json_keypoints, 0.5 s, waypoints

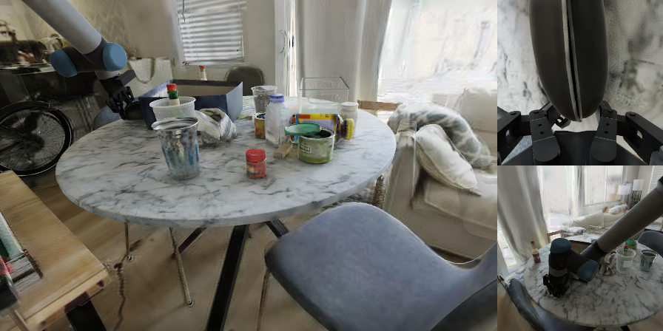R 552 366 36, 23 12 -97, -85 -45 -26, 42. Camera 100 -651 264, 68 58 -45, 62 -78 -6
{"arm": {"points": [524.2, 351.6, 151.9, 578.4, 379.9, 44.1, 525.1, 351.9, 27.9]}}

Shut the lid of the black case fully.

{"arm": {"points": [524.3, 351.7, 152.0, 594.6, 388.5, 48.9, 508.9, 343.3, 23.1]}}
